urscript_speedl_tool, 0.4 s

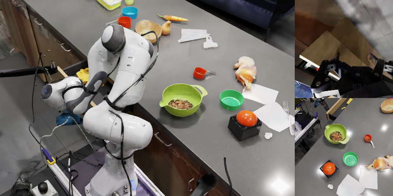R -325 1249 1218, 35 85 39, -93 30 19, 88. Camera 1138, 0 68 74, 100 0 0

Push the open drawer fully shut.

speedl(in_tool([-0.071, -0.082, 0.102, 0.37, -0.24, -0.03]), a=5)
rq_move(0)
